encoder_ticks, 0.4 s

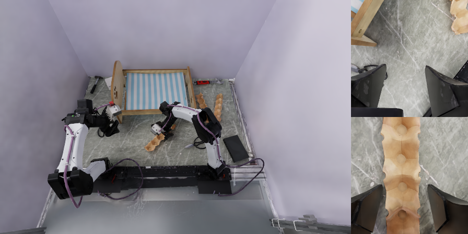R joints 41 119 82 -55 -45 -101, 219 17 31, -49 51 -70, 65 76 10, 73. L joints 10 58 56 -65 39 55, 210 257 177, 41 -57 -72, -81 -59 1, 65. Camera -193 -20 974, 51 -5 -86, 0 -100 6
2517,3403,2980,1417,1535,897,73,2161,2711,2683,1314,2486,2671,65

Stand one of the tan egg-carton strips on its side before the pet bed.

2517,3404,2963,1432,1541,900,72,2161,2711,2683,1314,2486,2671,64
